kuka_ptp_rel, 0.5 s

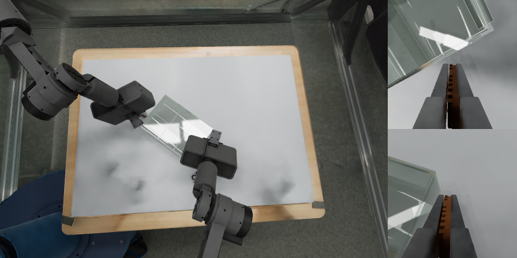R joints -153 -107 24 -100 37 -5, 531 43 36, 43 45 -78, 72 -69 0, 0. L joints -23 59 -107 -53 75 16, 374 200 37, 29 -10 -95, -95 7 -29, 0. Camera 389 -33 727, 15 18 -97, 89 -45 5

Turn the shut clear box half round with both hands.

R: PTP_REL {A1 0.01, A2 -1.26, A3 -2.11, A4 1.04, A5 -0.06, A6 -1.20}
L: PTP_REL {A1 0.33, A2 -0.40, A3 -0.80, A4 0.37, A5 -0.31, A6 0.49}
